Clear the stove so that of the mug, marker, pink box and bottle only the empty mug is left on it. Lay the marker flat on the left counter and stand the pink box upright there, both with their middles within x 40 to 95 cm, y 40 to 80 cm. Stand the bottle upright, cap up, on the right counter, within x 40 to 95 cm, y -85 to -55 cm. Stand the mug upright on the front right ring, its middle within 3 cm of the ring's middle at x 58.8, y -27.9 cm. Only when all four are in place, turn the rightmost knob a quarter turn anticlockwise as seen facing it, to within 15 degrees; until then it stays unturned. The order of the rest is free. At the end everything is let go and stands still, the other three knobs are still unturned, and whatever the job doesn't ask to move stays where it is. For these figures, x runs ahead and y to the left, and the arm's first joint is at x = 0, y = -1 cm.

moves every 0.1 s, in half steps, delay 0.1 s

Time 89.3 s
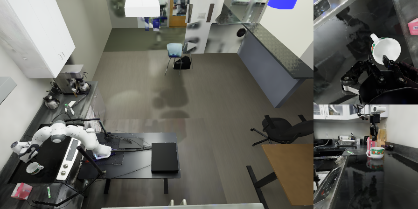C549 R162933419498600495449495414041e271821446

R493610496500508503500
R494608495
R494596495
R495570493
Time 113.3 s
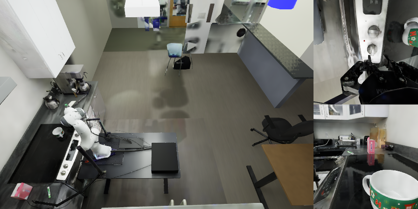C549 R240952544454589499411454497042e299807479

hold
hold
hold
hold
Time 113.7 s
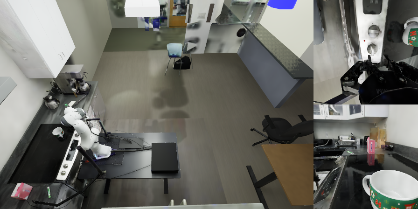C549 R240952544454589499411454497042e299807479

hold
hold
hold
hold
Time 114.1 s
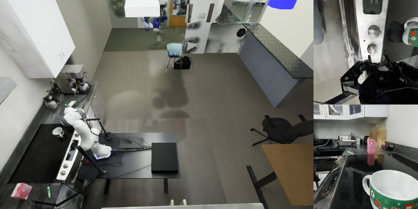C549 R240952544454589499411454497042e299807479

done
